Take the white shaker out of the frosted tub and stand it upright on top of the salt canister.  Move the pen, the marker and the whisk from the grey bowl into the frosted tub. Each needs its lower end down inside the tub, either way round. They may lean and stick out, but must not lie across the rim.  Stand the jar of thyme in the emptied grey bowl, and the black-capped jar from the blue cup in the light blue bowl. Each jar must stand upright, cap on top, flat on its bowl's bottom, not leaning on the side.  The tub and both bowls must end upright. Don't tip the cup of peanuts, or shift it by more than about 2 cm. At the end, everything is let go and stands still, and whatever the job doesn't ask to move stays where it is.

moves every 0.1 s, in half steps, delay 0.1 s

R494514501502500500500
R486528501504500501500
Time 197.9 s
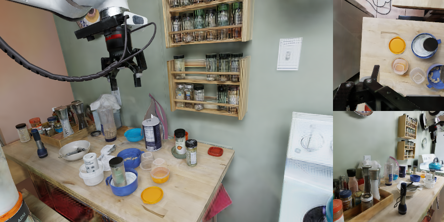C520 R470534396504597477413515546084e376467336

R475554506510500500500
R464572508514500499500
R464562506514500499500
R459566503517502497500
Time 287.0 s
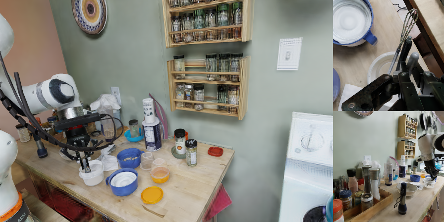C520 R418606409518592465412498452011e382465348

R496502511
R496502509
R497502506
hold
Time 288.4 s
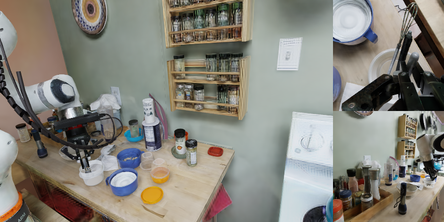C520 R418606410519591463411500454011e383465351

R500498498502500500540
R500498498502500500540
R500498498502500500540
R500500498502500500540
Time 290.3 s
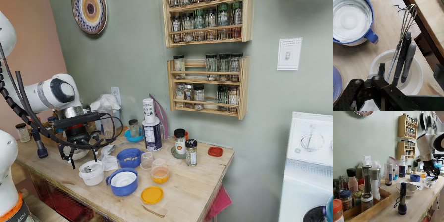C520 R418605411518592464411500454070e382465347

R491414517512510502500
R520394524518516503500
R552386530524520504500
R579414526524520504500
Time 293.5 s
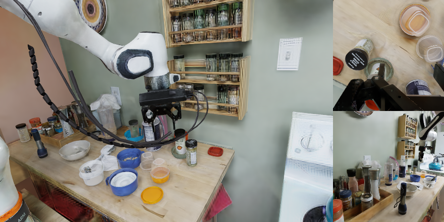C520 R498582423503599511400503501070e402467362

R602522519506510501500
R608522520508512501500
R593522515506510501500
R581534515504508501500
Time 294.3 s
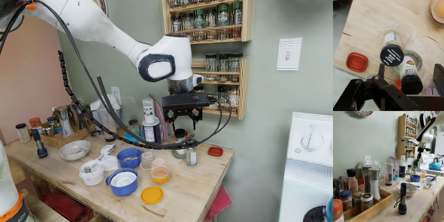C520 R515585427503598520401501510070e412472372

R540534513
R534534512
R528534513502504500500
R526536513
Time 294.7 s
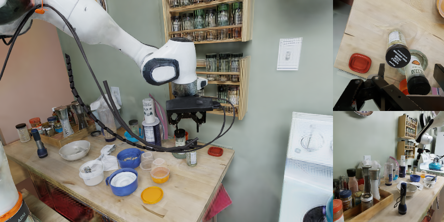C520 R517588427502598521401500512070e414474375

R524538513502504498500
R526540511502504498500
R523534510
R521530508
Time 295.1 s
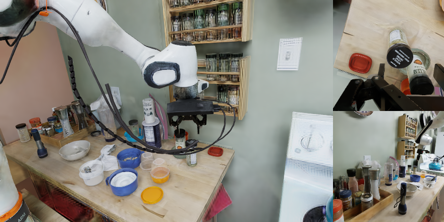C520 R518590428502597523401499513070e415475376

R521524506
R519522506
R519520506
R519520506
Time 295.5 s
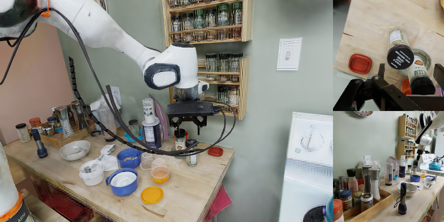C520 R518591428503597523401500514070e416475377

R517520505
R513514504
R509508504
R504502503
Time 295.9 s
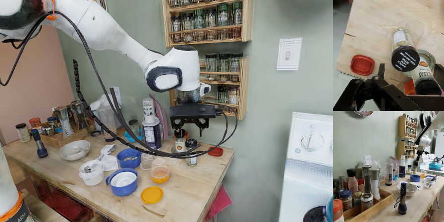C520 R520593429503597522401500514070e418477378

hold
R498494500
R496496499
R496496499
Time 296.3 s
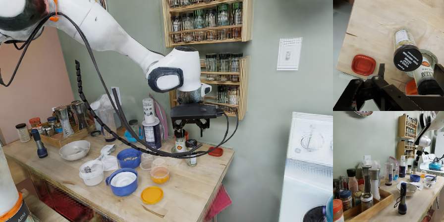C520 R521593429503597522401500514070e418477378

R494496497
R494496497
R494496497
R494496497
R494496497
R494498497
R494498497
R494500497
R494500497
R494502497
R494502497
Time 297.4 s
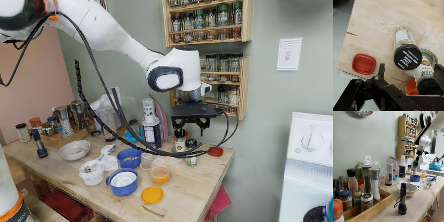C520 R521593429503597523401500514070e418477378

hold
hold
hold
hold
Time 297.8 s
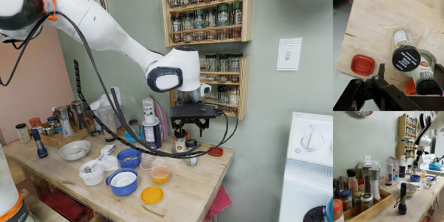C520 R520593429503597523401500514070e418477378

hold
R501514504500500500514
R501530506500500500514
R500544510500500500512
R504552513
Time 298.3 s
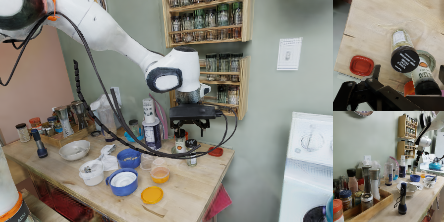C520 R519595429502597523401499514084e418477378

R510556514
R514552513
R517542509
R517536509
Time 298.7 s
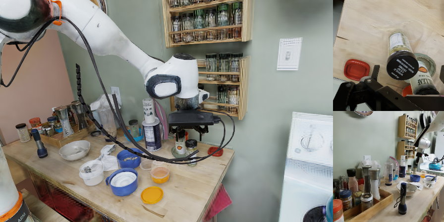C520 R518601430502597523401499514084e420478380

R517532509
R517530509
R517532509
R517530509
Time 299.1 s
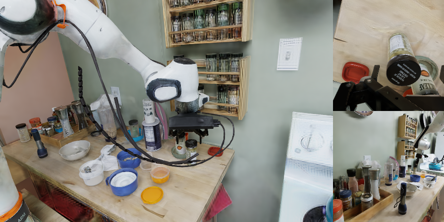C520 R518603430502597523401499514084e421479381

R517526509
R517520509
R517516507
R517514507
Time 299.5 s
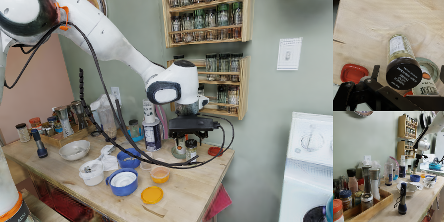C520 R518605431502597522401499514084e421480382

R517512507
R515512507
R513508506
R511504506
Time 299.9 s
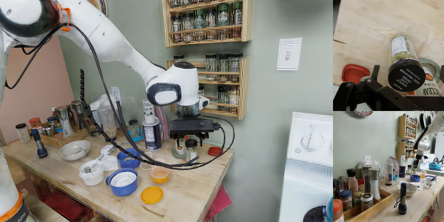C520 R519606431503597523401500514084e422481383

R507500505
R504498503
hold
hold
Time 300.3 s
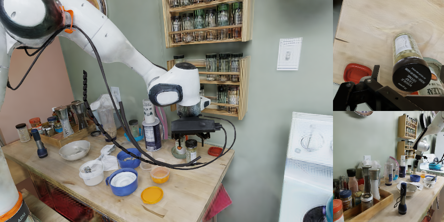C520 R520607432503597523401500514084e423482383

hold
hold
R496500499
R496500499
R496500499
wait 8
R496500497500500502460
R496498497500500502460
R498498498500500500460
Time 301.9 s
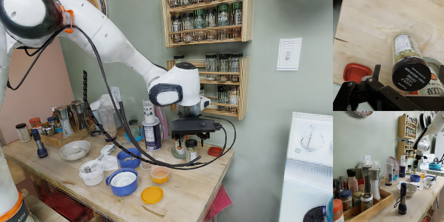C520 R520607432503597523401500514071e423482383

R500498498500500500460
R500498500500500500460
R500498500500500500460
R500498500500500500460
